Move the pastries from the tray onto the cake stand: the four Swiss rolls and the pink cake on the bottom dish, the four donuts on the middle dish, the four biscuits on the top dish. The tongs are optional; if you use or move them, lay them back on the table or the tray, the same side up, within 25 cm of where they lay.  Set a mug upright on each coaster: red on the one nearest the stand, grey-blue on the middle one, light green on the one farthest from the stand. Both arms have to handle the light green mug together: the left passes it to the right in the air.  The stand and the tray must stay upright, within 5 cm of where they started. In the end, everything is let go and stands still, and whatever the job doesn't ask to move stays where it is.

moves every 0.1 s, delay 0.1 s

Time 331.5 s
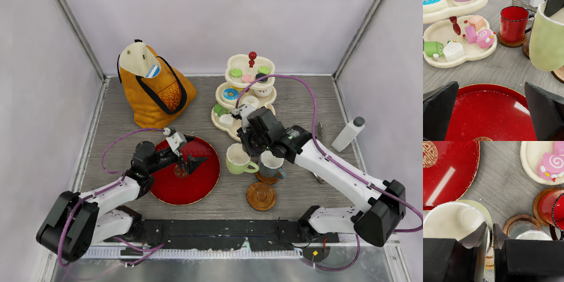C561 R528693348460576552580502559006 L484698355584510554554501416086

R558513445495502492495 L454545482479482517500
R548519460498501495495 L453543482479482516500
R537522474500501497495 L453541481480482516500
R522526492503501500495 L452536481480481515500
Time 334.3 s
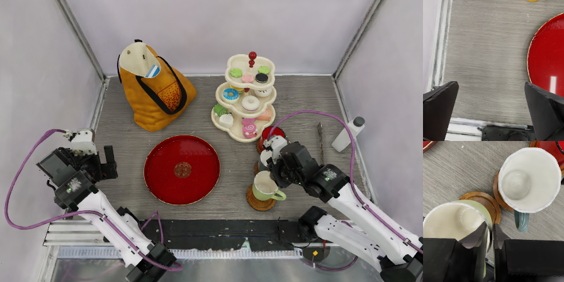C561 R547706332464576554583500556006 L408686336490561579599502510086

L504509497496501496500
L503506497497501498500
L502504498
L501502499
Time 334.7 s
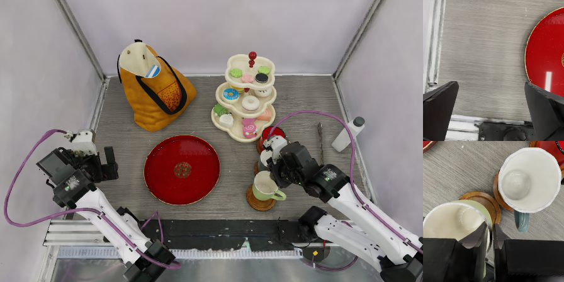C561 R547706332464576554583500556006 L409688335493564577600500510086

hold
hold
hold
R502509501
R503517501
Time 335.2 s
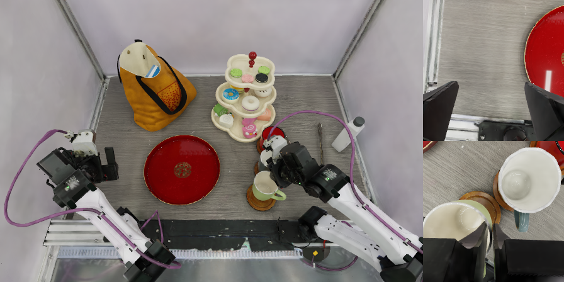C561 R547706332464576554583500556006 L409688335493564576600500509086

R502522501
R501518502
R498511503503499503495
R497507504504499503495
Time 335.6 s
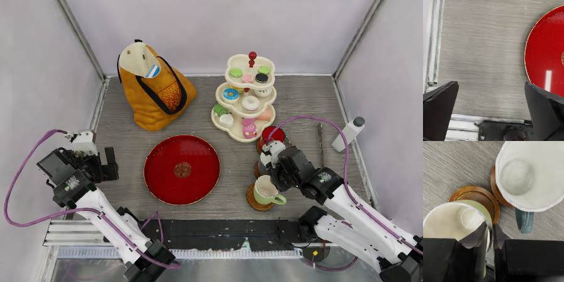C561 R549715332467579552584499555006 L409688335493564576600500509086

R496502503503498503495
R496498503503498502495
R496497502502498502495
R497497501
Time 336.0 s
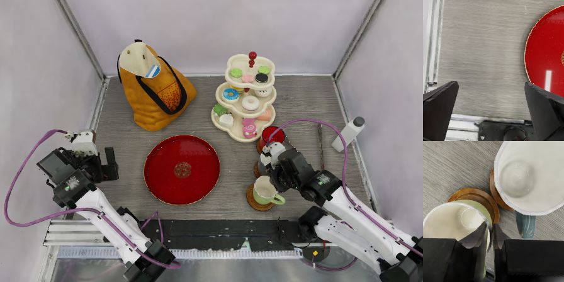C561 R549716332466578553584499555006 L409688335493564576600500509086

R498498501
R498498500
R498498500
R498498500
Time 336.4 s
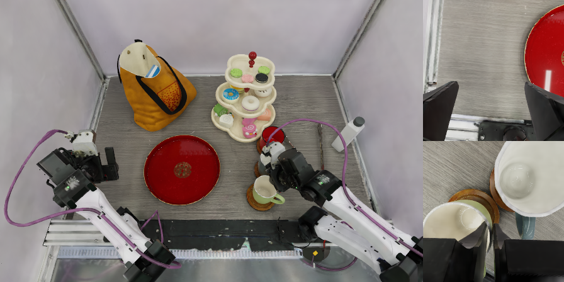C561 R548716332465577553583499556006 L409688335493564576600499509086

R499498500
hold
hold
hold
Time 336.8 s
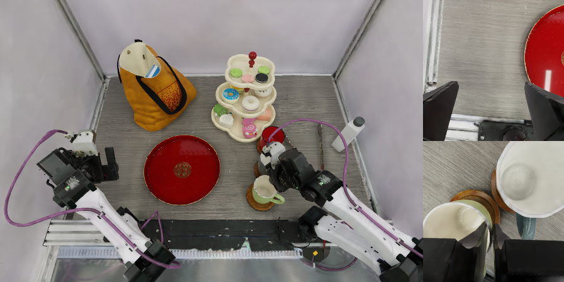C561 R548716332464577553583500556006 L409688335493564576600499509086

hold
R500500500500500500521
R500499500500500500521
R500499500500500500518
R503502498
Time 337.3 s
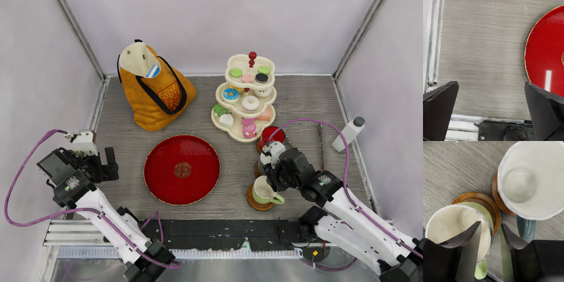C561 R547715333462575554582500557025 L409688335493564576600500509086

R505494496498501497500
R506485494497501496500
R507472492496501496500
R509461490495501495500
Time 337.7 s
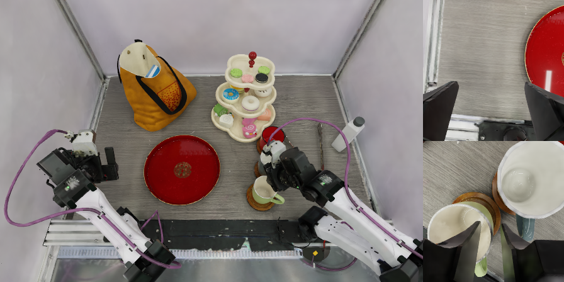C561 R547711333462575554582500557025 L409688335493564576600500509086

R514462492495503495500
R519467492495506495500
R530475501499513498500
R539478509503519500500
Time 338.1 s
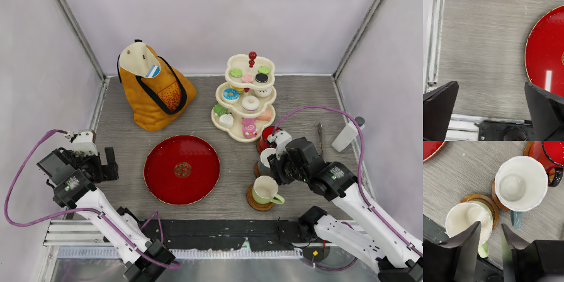C561 R550697334464574557585500553025 L409688335493564576600500509086

R547479516507524502500
R549475518511524503500
R550471521513525503500
R550469524515526503500
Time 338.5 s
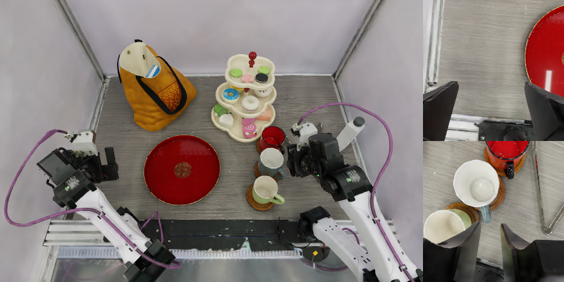C561 R566692340483567572597500524025 L409688335493564576600500509086

R546470523514525502500
R542471522514523501500
R530480513509516500500
R521487507505511500500
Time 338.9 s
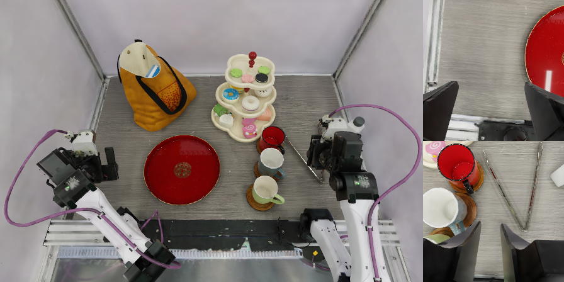C561 R581686346503558581600500496025 L409688335493564576600500509086

R511491503502506500500
R505492502501503500500
R501492502
R500491502
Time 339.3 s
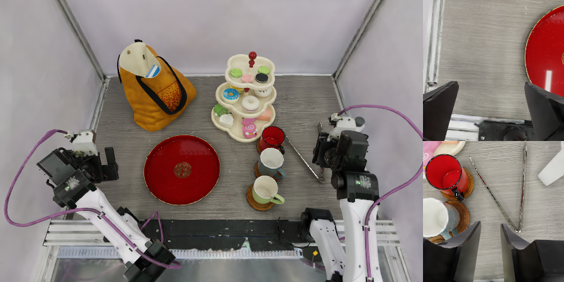C561 R583686346507557582600500491025 L409688335493564576600500509086

R500492502
R501492501
R501494501
hold
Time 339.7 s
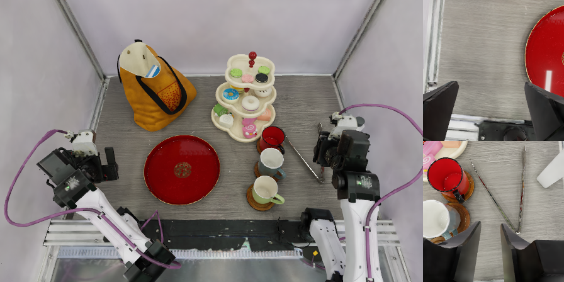C561 R583683347507556583600500491025 L409688335493564576600500509086

hold
hold
hold
hold
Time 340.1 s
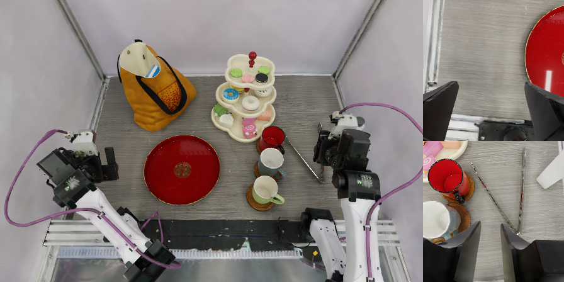C561 R583684347507556582600500491025 L409688335493564576600500509086

hold
R500501499500500500540
R500501499500500500540
R500501499500500500540
R500501499500500500523
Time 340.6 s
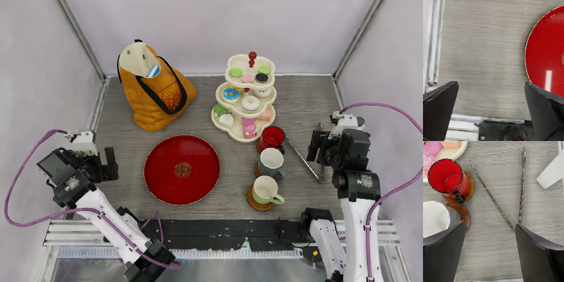C561 R583684347507556582600500491067 L409688335493564576600500509086

R500501499500500500519
R500501500499500500508
hold
hold
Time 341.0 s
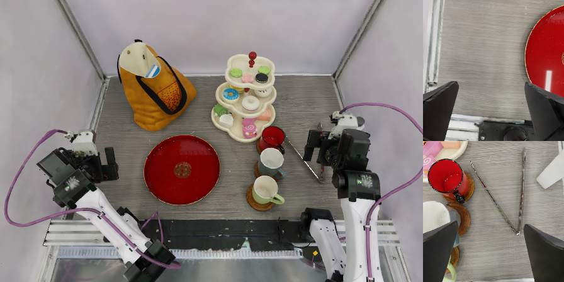C561 R583684347507556582600500491085 L409688335493564576600500509086

hold
hold
hold
hold
